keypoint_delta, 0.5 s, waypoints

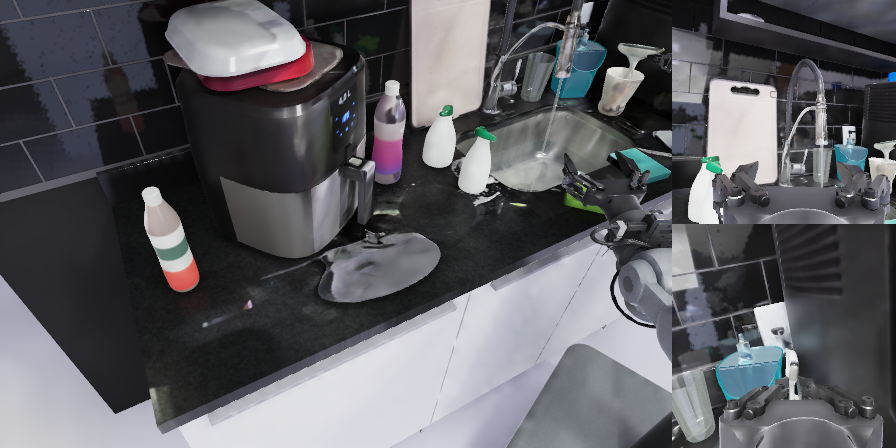R 836 494 1166, -20 21 96, 97 16 17, 11. L 450 458 663, 3 -9 100, 100 -7 -4, 89. Camera 842, -1 68 73, 100 2 0

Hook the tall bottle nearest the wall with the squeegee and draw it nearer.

R498364495511502501490499497 L500500500505499500496500501
